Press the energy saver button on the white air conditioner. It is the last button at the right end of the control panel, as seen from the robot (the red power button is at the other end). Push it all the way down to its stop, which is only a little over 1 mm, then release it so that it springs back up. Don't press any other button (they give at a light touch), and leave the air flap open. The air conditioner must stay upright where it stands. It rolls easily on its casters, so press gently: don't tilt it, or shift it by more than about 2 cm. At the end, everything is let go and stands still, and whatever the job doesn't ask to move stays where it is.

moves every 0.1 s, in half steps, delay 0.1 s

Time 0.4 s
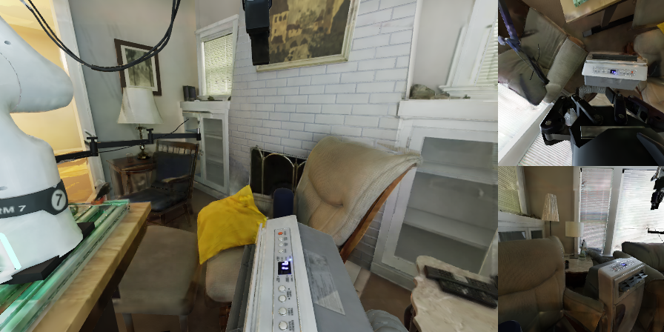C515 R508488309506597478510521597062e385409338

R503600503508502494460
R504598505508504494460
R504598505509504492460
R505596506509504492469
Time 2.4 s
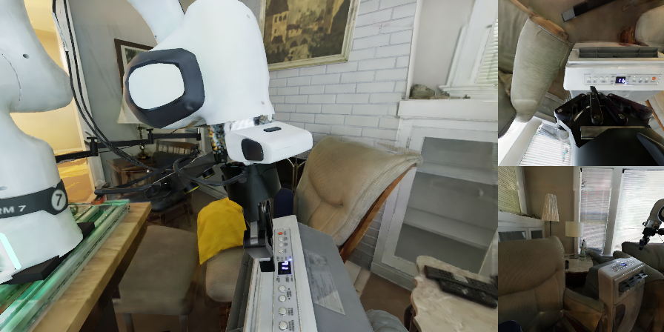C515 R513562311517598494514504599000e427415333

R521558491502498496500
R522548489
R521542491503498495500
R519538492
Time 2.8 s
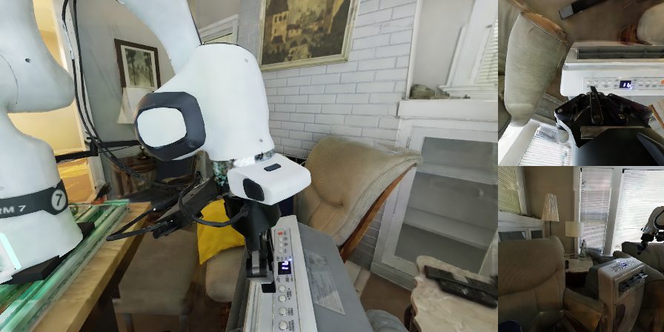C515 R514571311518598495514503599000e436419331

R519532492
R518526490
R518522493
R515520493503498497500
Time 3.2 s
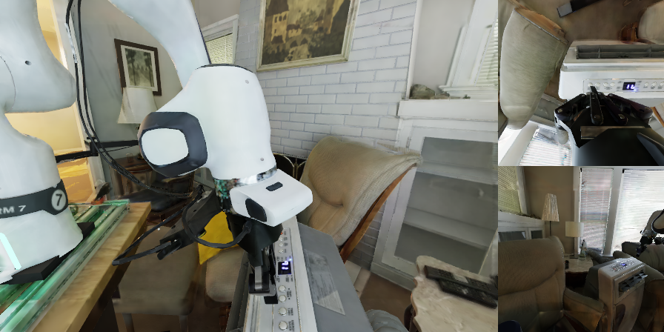C515 R515576311519598496514502599000e440422329

R513520494
R514518491
R512512493
R512508493
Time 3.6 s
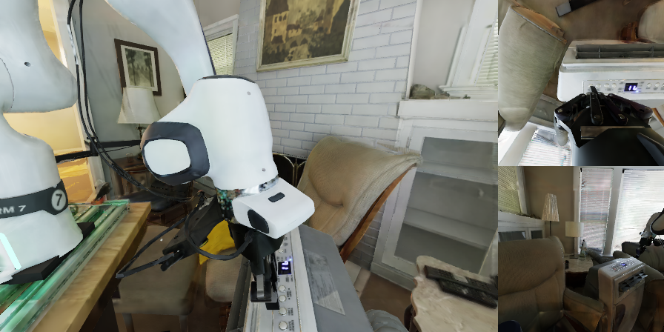C515 R516579311519598497514501599000e443424327

R512502495
R509500495
R509500495
R508500494
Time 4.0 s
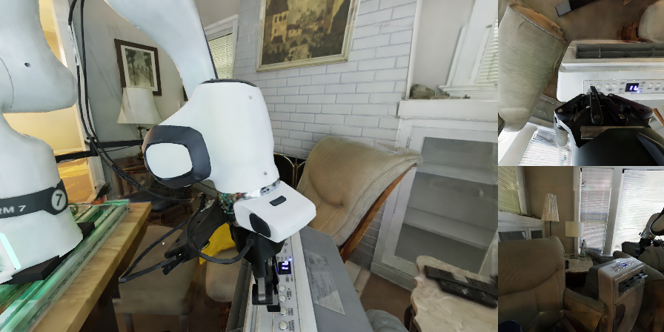C515 R516580311519598497514501599000e444425327

R506500495
R505500496
hold
hold
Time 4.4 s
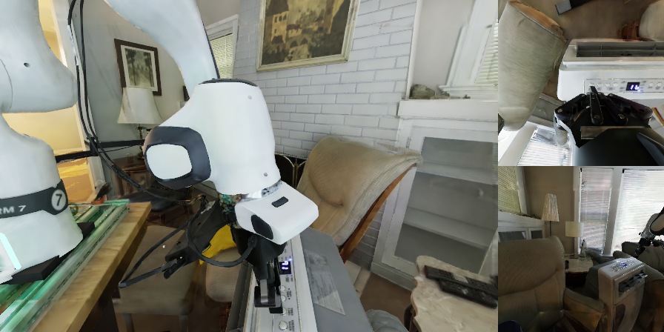C515 R517579310520598497513500599000e444425326

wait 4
R504512502
R509526505
R514536507
R515542506
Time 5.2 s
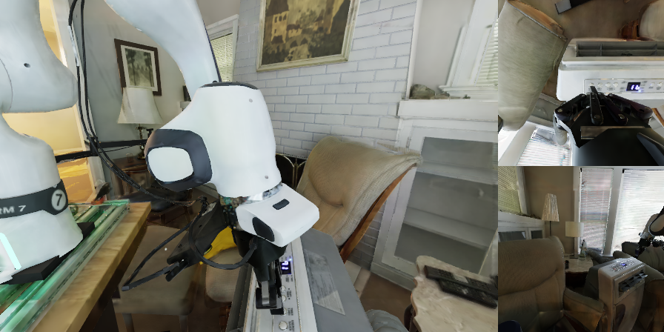C515 R517580310520598497513500599000e445426326

R515538506
R514532504
R511526504
R508516504
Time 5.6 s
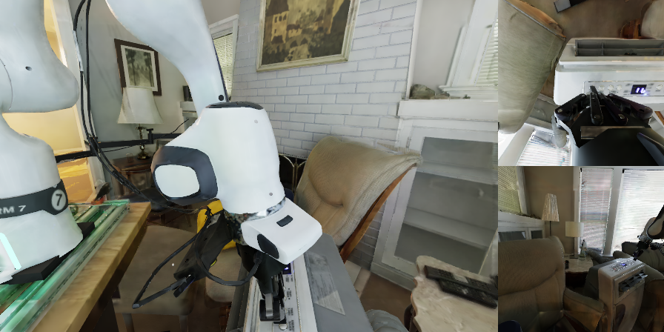C515 R519586310520598497513500599000e449430325

R507512505
R507510505
R507508505
R505508503
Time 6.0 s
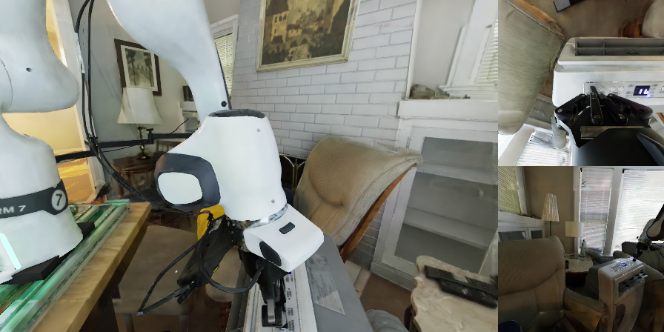C515 R519588310520598497513500599000e451432324

R504508505
R504508505
R504508505
R504508505
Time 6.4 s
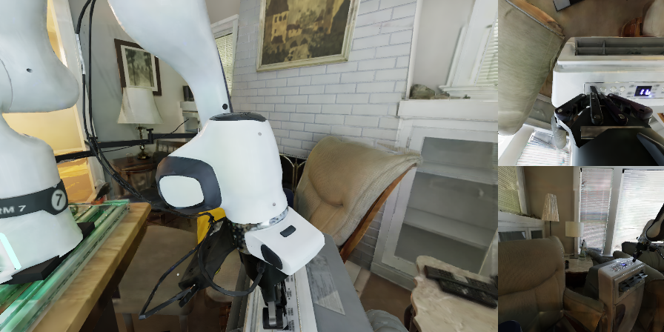C515 R520589310520598497513500599000e452433324

R504508505
R504508505
R504508505
R504508505
R504508505
R504508505
R503508503
R503508503
R500508503
R500508503
R500508503
R500508503
R500508503
R495482504
R490456503
R481418505500500500540
R471380503500500500540
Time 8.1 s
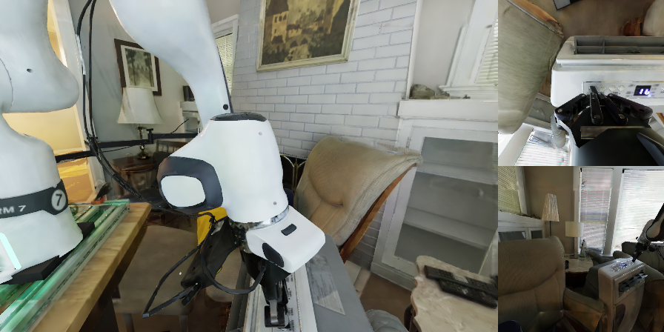C515 R521588311521598497512500599001e451432325

R456352503500500503540
R441338505501502504540
R440372506501502504540
R443412506501502504540
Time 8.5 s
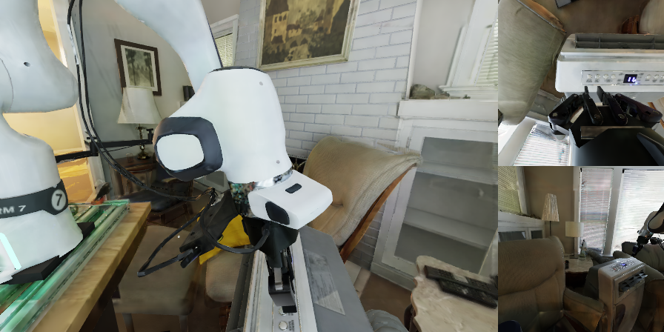C515 R522576311522597497512500599028e443424327

R447452505499502506540
R454476504501502507540
R461484504501502507534
R467484501502504506526
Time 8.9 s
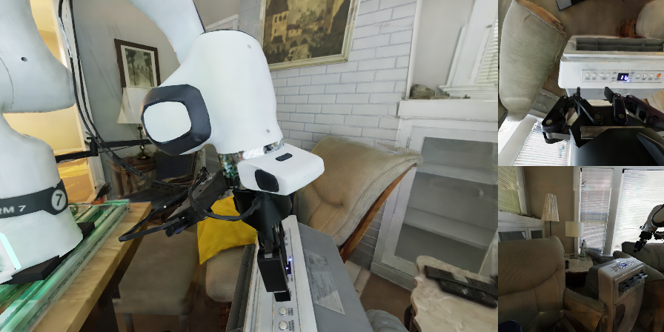C515 R518567311522597497511500599066e434418330

R476480499500504503517
R484478500500502500509
R490482501
R496490501
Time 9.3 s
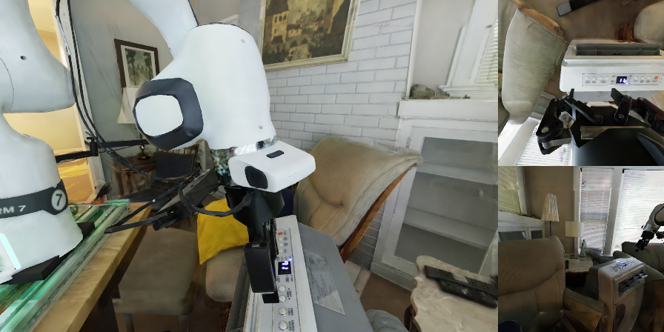C515 R515565311520598497513500599088e431417330

hold
R503504500
R504506499
R504506499
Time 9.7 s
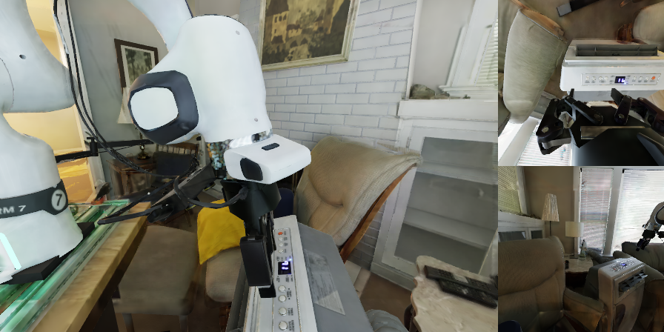C515 R514564312521598497513500599088e429416331

R504506499
R506506498
R506506498
R506506498
R506506498
R506504498
R506502498
R509502498
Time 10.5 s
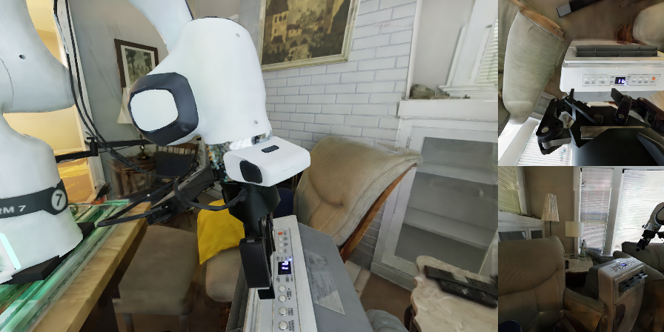C515 R514565312520598497513500599088e430416331

R506500498
R504500499
hold
hold
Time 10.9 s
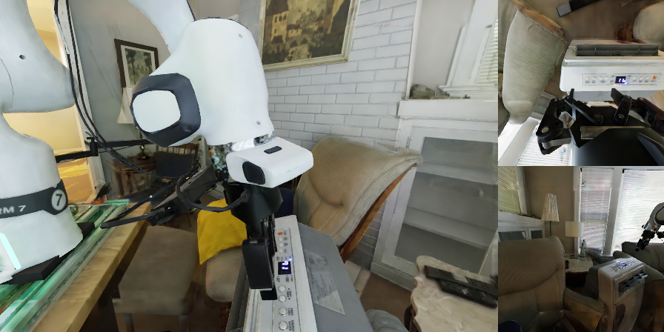C515 R515565311520598497513500599088e430416331

hold
hold
hold
hold
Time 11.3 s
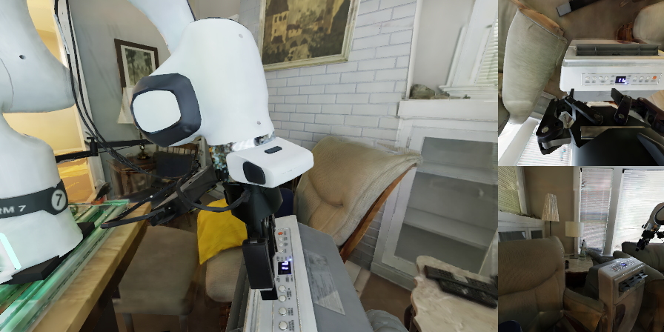C515 R515565311520598497513500599088e430416331

hold
hold
hold
hold
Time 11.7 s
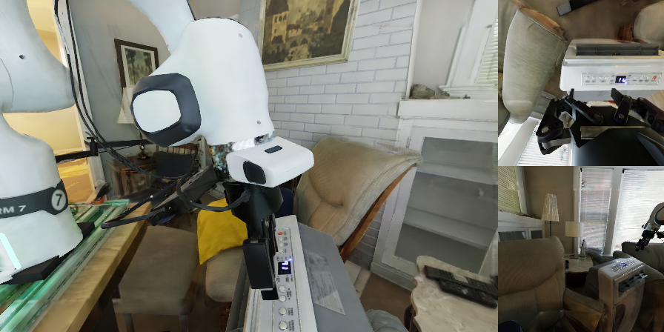C515 R515565311521598497513500599088e430416331

hold
hold
hold
hold
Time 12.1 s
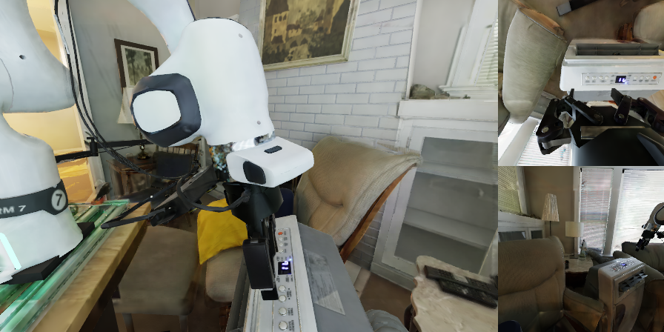C515 R515565311521598497513500599088e430416331

done
